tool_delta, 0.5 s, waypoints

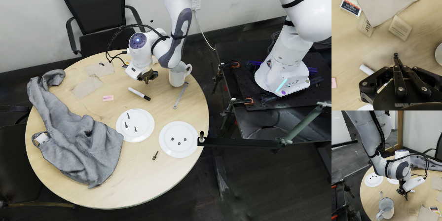R -103 879 737, 1 97 23, 100 -2 6, 5. Camera 925, 0 85 53, 100 0 0

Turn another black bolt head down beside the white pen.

R503496492502446498495
